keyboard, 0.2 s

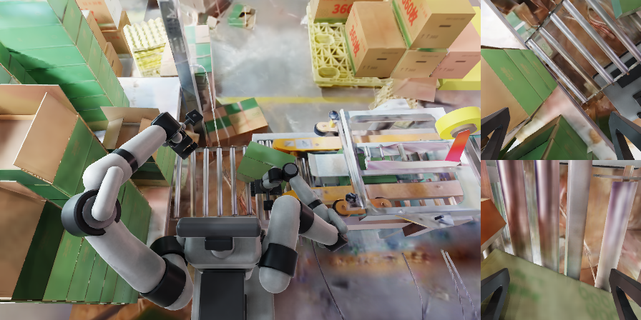R 110 1214 467, 0 100 0, -100 0 -5, 90. L -210 837 510, 1 95 31, 72 21 -66, 89. Camera 1250, 0 88 47, 100 0 0

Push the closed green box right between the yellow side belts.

R> a1 f1 w12 x1 L> x1
